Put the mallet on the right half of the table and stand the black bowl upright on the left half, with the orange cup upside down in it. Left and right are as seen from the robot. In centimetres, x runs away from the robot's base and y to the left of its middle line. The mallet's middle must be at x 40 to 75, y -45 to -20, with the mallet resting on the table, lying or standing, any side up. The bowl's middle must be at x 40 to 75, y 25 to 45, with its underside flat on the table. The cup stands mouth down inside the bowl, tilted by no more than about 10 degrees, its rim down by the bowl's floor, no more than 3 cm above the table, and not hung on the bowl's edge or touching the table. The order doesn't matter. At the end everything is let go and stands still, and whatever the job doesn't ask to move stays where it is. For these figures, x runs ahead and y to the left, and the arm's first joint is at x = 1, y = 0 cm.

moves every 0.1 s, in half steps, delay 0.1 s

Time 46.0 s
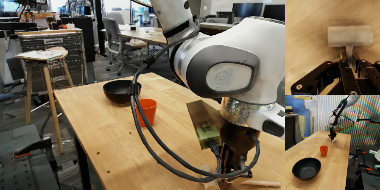C523 R544592338498600500505500600010e459447328

R512508507500500494490
R508506506
R503504503
hold
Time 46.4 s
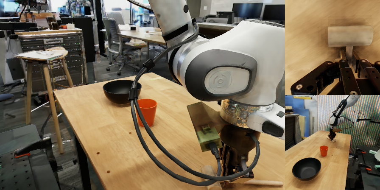C523 R546593339500600500504500600010e460448328

hold
hold
hold
R498500501500500500540
R498498501500500500540
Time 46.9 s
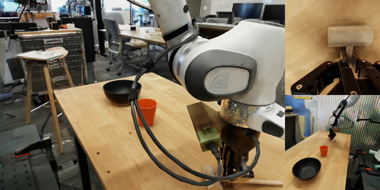C523 R546593339501600500504500600010e460448328

R498474501501502502540
R498452499499502504540
R483416521500508515540
R466384541501512525540
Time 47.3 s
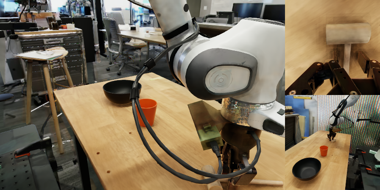C523 R547591340501600500505500600041e459447328

R452386564501514533538
R443402577502516535529
R439426582504516534520
R437450583504518536512
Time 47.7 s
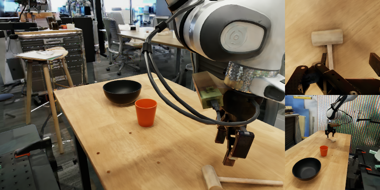C523 R543578349488599501511500599076e455443329

R437464583506518536500
R441468584506518536500
R445472585509518537500
R448474588509520537500
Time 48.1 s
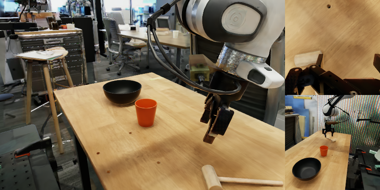C523 R534573361473596505519500598083e455443332

R450476587509518537500
R450476587509518537500
R449474590511518536500
R449472590511518536500
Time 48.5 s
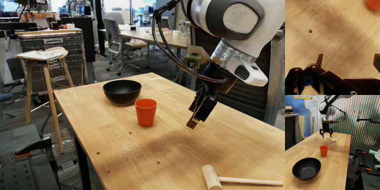C523 R527571374459591512528500596083e457446334

R447474590511518536500
R447478588513518536500
R449480583512516534500
R460484562510512526500
